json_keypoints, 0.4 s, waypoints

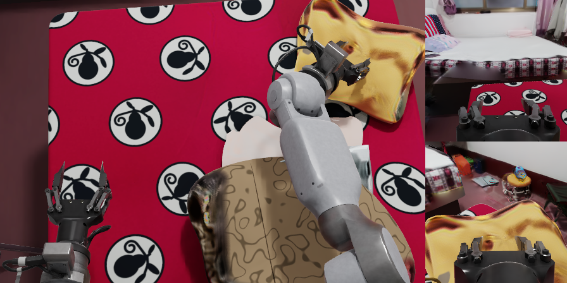R 744 -415 84, 57 -59 -57, -72 -69 0, 57. L 489 155 224, 94 -9 -32, -9 -100 0, 67. Camera 101 -44 1356, 34 -3 -94, -9 -100 0
{"right": {"points": [675.9, -343.6, 152.7, 771.9, -388.1, 84.2, 716.3, -441.3, 84.0]}, "left": {"points": [376.2, 165.4, 262.4, 485.2, 111.7, 223.4, 493.2, 198.4, 223.7]}}

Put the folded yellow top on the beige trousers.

{"right": {"points": [677.0, -348.5, 124.8, 772.2, -393.1, 55.2, 716.0, -446.5, 55.6]}, "left": {"points": [376.1, 165.2, 262.6, 485.1, 111.6, 223.4, 493.1, 198.1, 223.7]}}
